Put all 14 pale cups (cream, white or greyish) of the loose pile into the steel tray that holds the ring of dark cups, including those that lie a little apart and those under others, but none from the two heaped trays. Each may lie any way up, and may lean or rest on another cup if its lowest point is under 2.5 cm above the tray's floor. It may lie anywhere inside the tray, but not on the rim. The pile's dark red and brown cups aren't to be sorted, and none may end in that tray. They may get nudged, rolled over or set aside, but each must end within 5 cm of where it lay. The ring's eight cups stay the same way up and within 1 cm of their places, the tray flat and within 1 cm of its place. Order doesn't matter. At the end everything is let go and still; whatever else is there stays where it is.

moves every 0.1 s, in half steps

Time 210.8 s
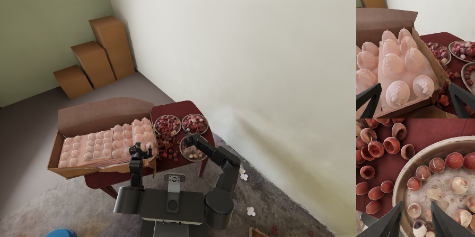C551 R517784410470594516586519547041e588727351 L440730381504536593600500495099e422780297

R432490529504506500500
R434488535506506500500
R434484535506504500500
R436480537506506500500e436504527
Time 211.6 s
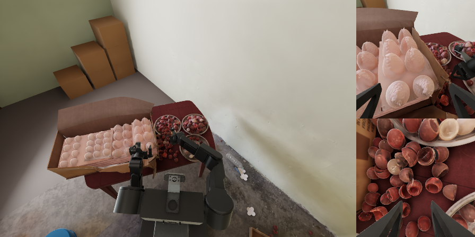C551 R488784417471593521589518542041e563730360 L440730381504536593600500495099e422780297

R448486534504508500500
R466482530504504500500
R480490529504504498500
R488500529506506498500
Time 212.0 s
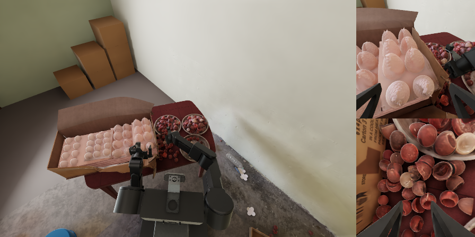C551 R480785420472593523590518540041e553730362 L440730381504536593600500495099e422780297

R484502523504504498500
R483500515
R489500515
R495498516
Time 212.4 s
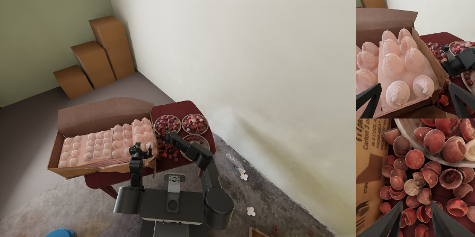C551 R476787421472593524590517539041e548730362 L440730381504536593600500495099e422780297

R495498516
R493498515504504500500
R491498513
R493498511
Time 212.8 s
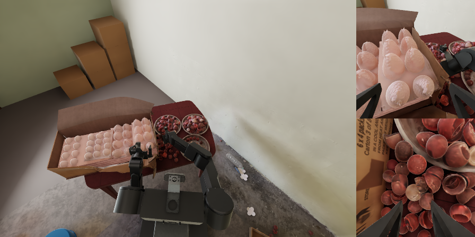C551 R474788423472593526591517539041e546730362 L440730381504536593600500495099e422780297

R499498510
R505496508
R505494508
R505494508
R505494508
R505494508
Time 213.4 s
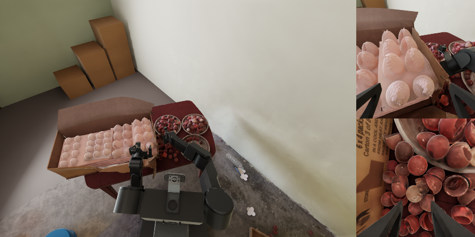C551 R474788423472593525591517538041e545730362 L440730381504536593600500495099e422780297

R504494506
R502494506
R502494506
R502494504
R500494504
R500496502
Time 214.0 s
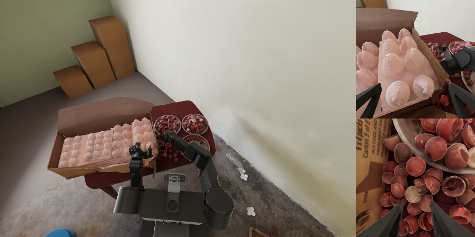C551 R474788424473593526591516538041e545730362 L440730381504536593600500495099e422780297

hold
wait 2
R498502494500500500495
R495502490500500500495
R493504486500498500492
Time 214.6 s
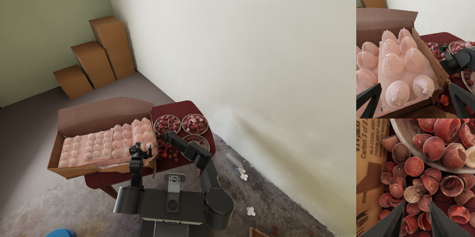C551 R474788424473593526592516537037e545730362 L440730381504536593600500495099e422780297

R491506485500498500492
R491512487500498500495
R491518491
R491524491
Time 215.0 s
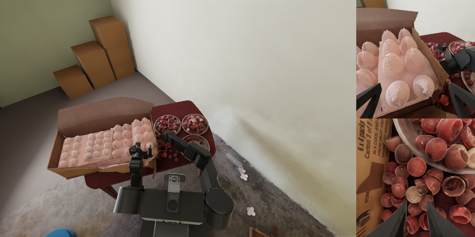C551 R473788424473592527591515538029e545730362 L440730381504536593600500495099e422780297

R489528489
R491530487
R493530484
R493530484
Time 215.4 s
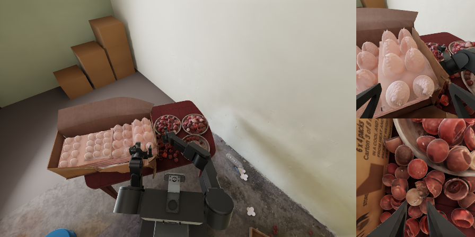C551 R473789424473592528591515538029e544730362 L440730381504536593600500495099e422780297

R493532486
R491530487
R493530486
R493530486
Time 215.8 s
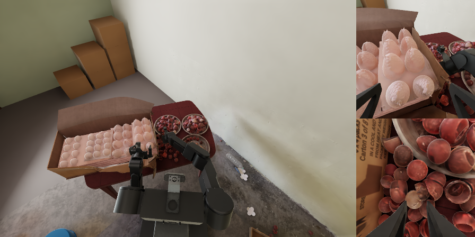C551 R473791425473592528591515539029e543730362 L440730381504536593600500495099e422780297

R493528484
R493526482
R493522482
R493522484
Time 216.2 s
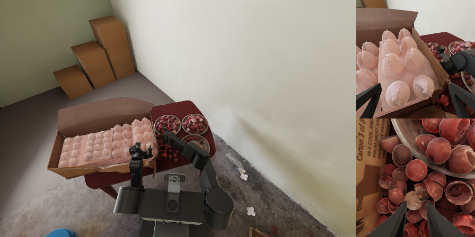C551 R473791425473592528591515538029e543730362 L440730381504536593600500495099e422780297

R493522484
R495516486
R497508492
R500506496
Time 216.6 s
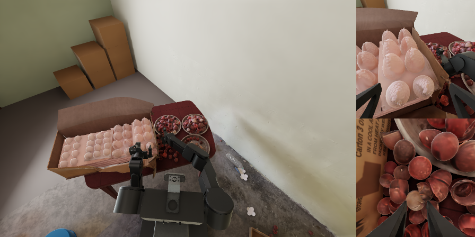C551 R472793423473592527591516539029e542731362 L440730381504536593600500495099e422780297

R500506496
R500506496
R500506496
R500500500
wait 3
R504502502500500500516
R510502503500500500516
R514504503500502500509
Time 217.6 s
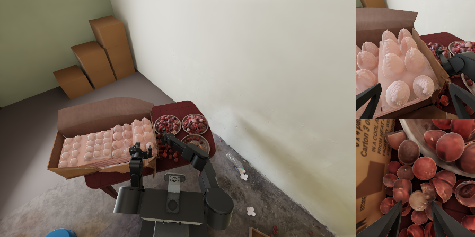C551 R470793423472592527590516540043e541731362 L440730381504536593600500495099e422780297

R518508505
R516510505
R515514507
R515518507
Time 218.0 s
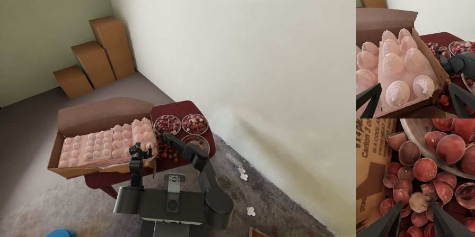C551 R470793424471592528590516541044e541731361 L440730381504536593600500495099e422780297

R517522507
R516524505498504496500
R516526503496504496500
R516526499496504496500
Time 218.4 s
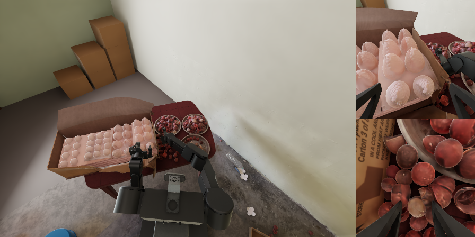C551 R470794425471591528590516540044e540731362 L440730381504536593600500495099e422780297

R500500500500500500500
hold
hold
hold
R502498500500500500495
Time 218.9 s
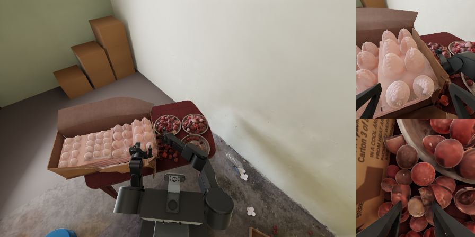C551 R470794425471591528590516540043e540731361 L440730381504536593600500495099e422780297

R504494498500500500495
R508494493500500500494
R511496489
R511496487
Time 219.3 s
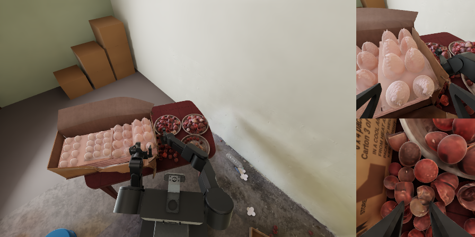C551 R470793423471592528590517540037e541732361 L440730381504536593600500495099e422780297

R519498489
R522498492
R522496500
R521496507
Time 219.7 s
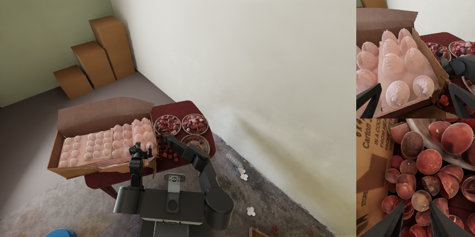C551 R470794421470592527590518540037e543733361 L440730381504536593600500495099e422780297

R519496509
R519494511
R519494509
R519496509
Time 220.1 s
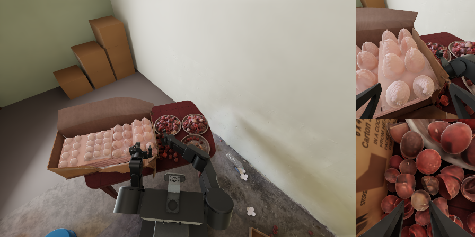C551 R471794421470591527590518540037e544734361 L440730381504536593600500495099e422780297

R517496509
R511496507
R507496508
R507496508
R504496506
R504496506
R502496504
R502496504
R502496504
R500496504
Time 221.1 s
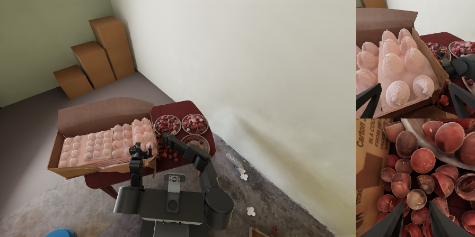C551 R472794421470591527590517540036e545733361 L440730381504536593600500495099e422780297

R500496502
R498496502
hold
hold
R496496500
R496496500
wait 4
R502502502
R506504504
R508510505
R513514509
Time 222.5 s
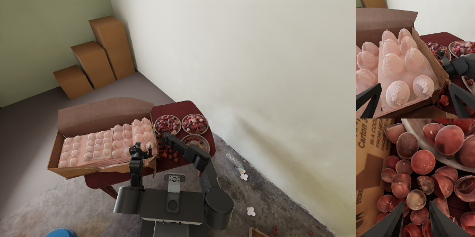C551 R472793421470591527589517542036e545733361 L440730381504536593600500495099e422780297

R513514507
R508516505
R506522506
R504520502
